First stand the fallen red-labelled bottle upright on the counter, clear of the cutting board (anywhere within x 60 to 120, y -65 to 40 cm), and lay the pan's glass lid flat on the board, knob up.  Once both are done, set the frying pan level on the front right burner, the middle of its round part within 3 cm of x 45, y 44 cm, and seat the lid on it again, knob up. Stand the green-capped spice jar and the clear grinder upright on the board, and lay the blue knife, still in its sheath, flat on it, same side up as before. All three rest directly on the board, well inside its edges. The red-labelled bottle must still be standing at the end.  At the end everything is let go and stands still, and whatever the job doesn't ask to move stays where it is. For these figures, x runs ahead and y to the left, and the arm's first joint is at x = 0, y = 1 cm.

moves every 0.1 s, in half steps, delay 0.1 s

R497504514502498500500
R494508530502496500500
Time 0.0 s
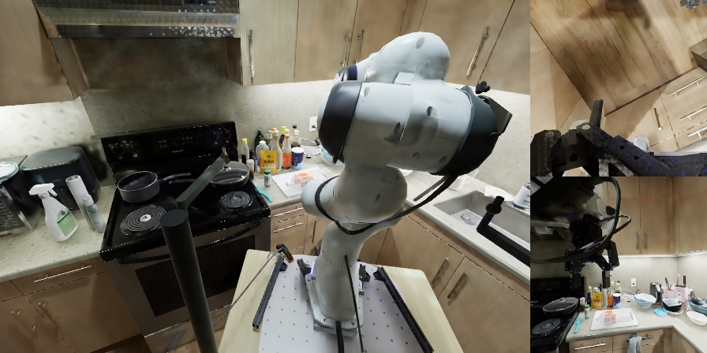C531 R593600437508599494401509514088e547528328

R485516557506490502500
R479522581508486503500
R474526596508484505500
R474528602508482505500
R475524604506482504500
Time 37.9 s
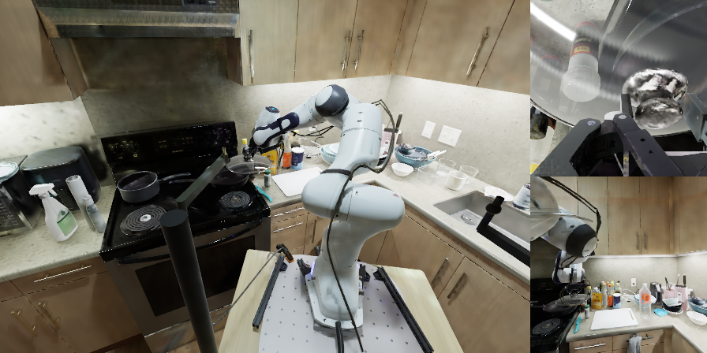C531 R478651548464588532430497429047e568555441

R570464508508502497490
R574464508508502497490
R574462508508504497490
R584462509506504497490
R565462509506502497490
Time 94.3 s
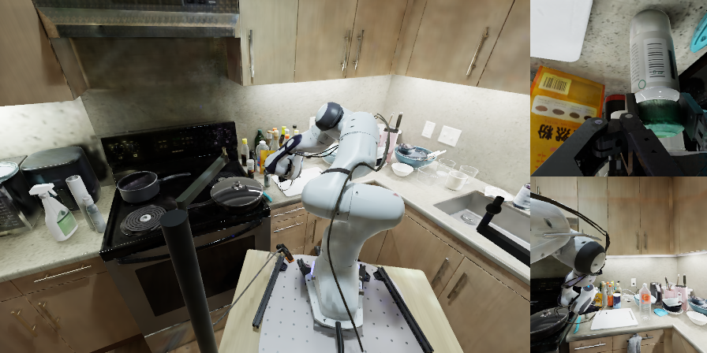C531 R504681555458572554421501438039e571570448

R502496496
R502496496
R502496496
R502498496
R502498496
R502498496
R500498496
R500498496
R500498496
R500498498
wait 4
R509478491
R520458480
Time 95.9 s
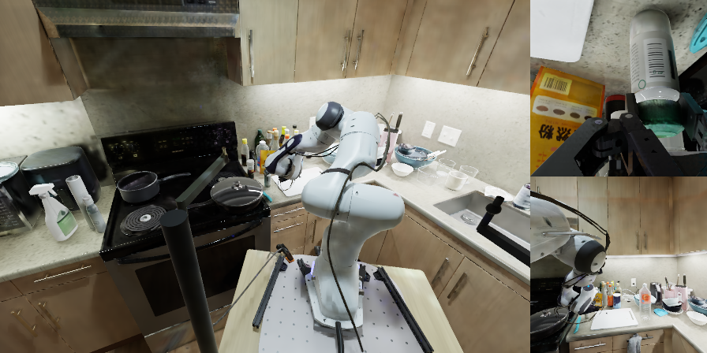C531 R504681554458572554421500438039e572568447

R541436471
R559420467500502498490
R578432482500504498490
R586452499498508498490
R585472513496508498490
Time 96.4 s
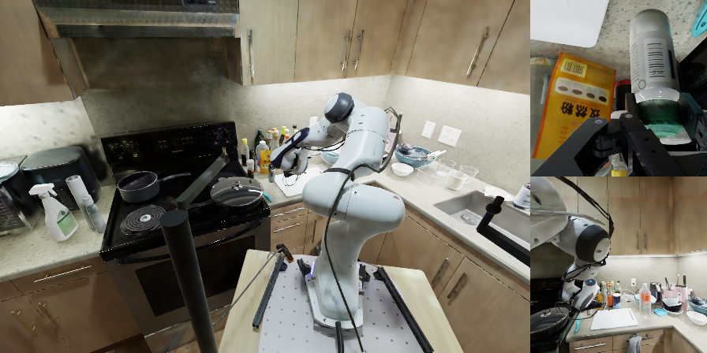C531 R514669552459572557420501441039e578560442

R582488527496510498490
R579494537498510500490
R578496547498510500490
R558496545500508502490
R560496553500508502490
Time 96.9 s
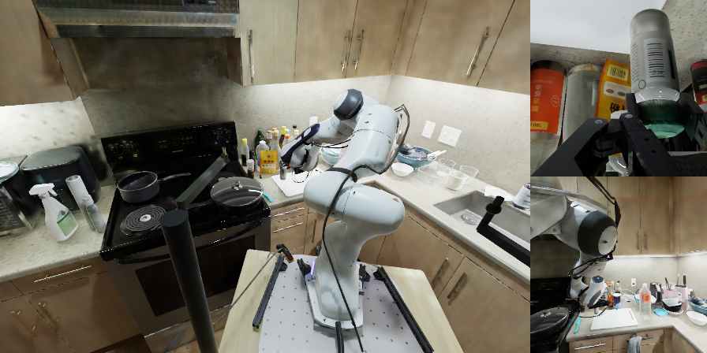C531 R530667556464573558415501447039e584558439

R563500557500510502490
R571502564500512502490
R558506557500510502490
R563510559500510502490
R569514564500512502490
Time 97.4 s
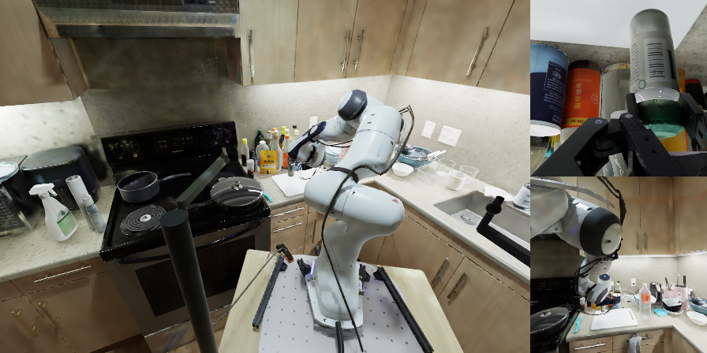C531 R542665562468573560413501451039e587558438

R581514569500514502490
R565514562500512502490
R567514562500512504490
R571514564500512504490
R581514569500514504490
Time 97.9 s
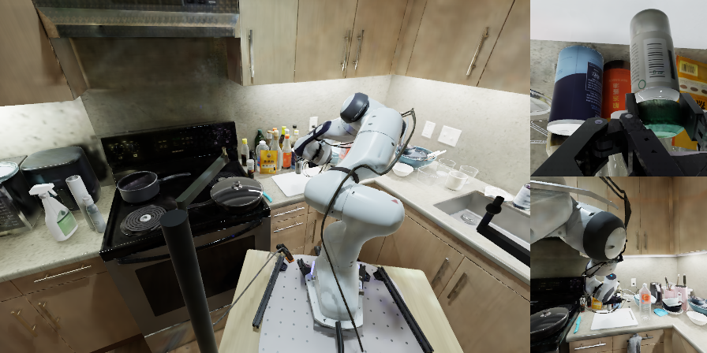C531 R554665569472573562410502457039e590561438

R567516560500512504490
R571516560500514504490
R573518562500514504490
R583518567500516502490
R565518558500512502490
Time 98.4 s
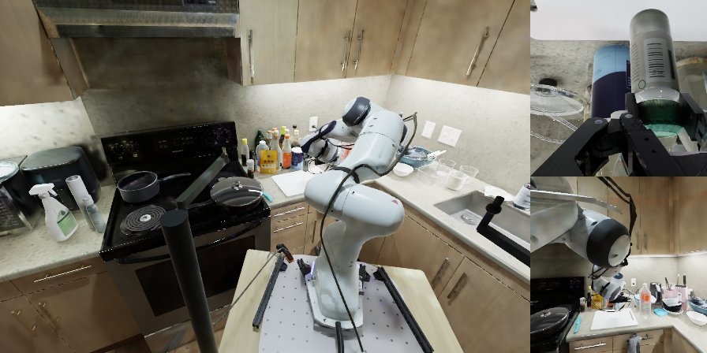C531 R567664576476573564407501463039e592565439

R567524558500512502490
R563530557500512502490
R550532550500510502490
R540544545500510502490
R529554541500508502490
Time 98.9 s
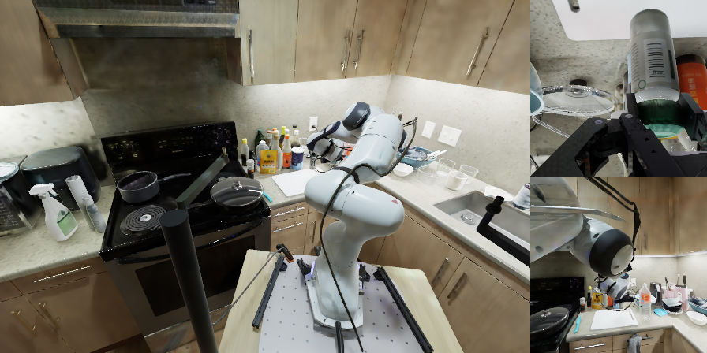C531 R578665581479573566405501468039e593570440

R517562534
R512562529
R510558525
R510546523
R512540523
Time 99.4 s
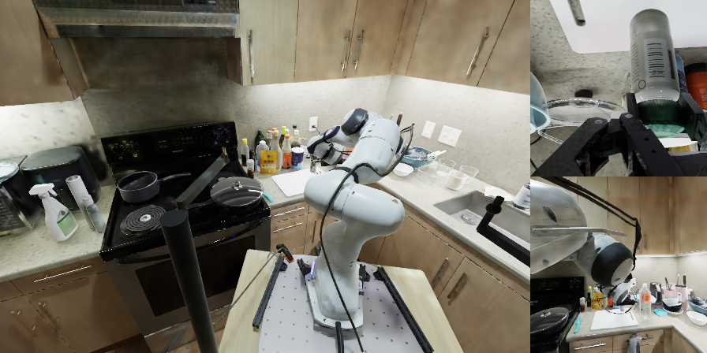C531 R579672583479573565405499470039e593575442

R512538523
R510538521
R510542521
R510544519
R510538519
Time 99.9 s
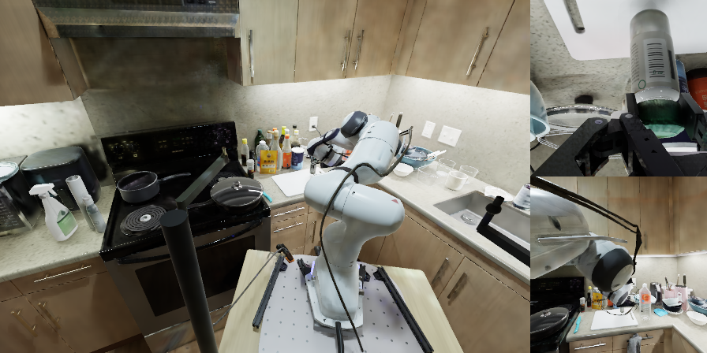C531 R579675583479573565405499470039e593578443

R510532519
R510526519
R510522519
R510518519
R511510517
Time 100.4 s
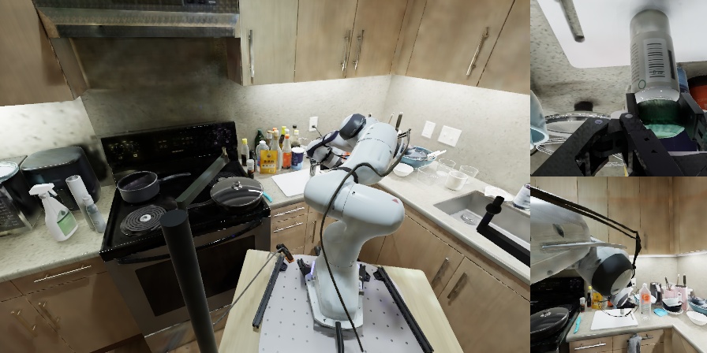C531 R579679584479573565405499470039e593581444

R511502513
R509496509
R506496502
R502496498
R498496496
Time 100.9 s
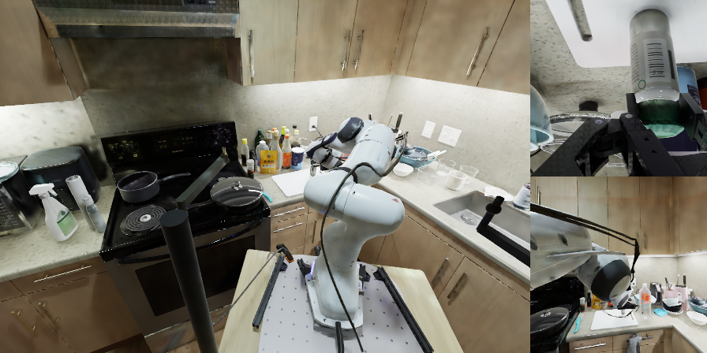C531 R581679586480572566404501471039e592583445

R498498496
R498498496
R498498496
R498498496
R498498496
R498498496
R498498496
R498498496
R498498496498500502530
R498498496498500502530
R498498496498500502530
R498498496498500502522
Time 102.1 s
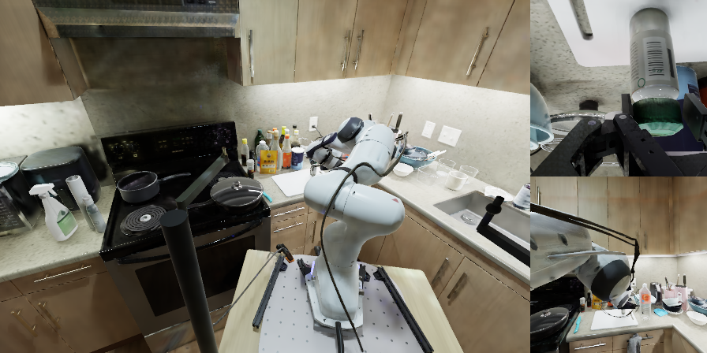C531 R581679586480572566404501470056e592583445

R498498496498500502513
R498498496
R499500494
R497500494
R496502496
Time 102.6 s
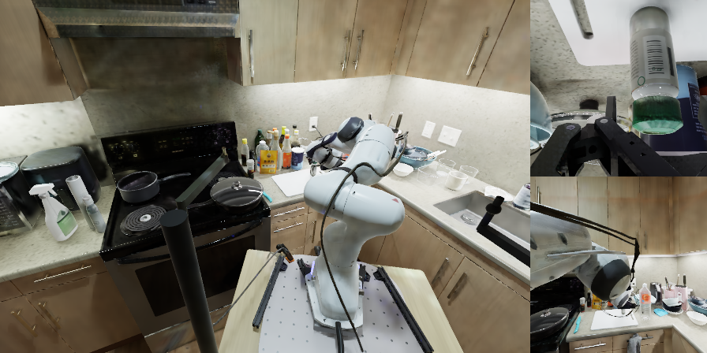C531 R581679586480572566404501471069e592583445

R498502496
hold
hold
hold
R505482484
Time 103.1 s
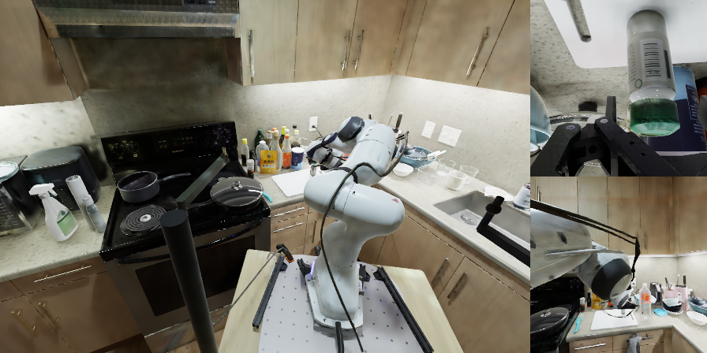C531 R580679585480573566404500471069e593581444

R511462469
R501440434500496500488
R492424407500494498488
R468438399498492498490
R446460399498488496500
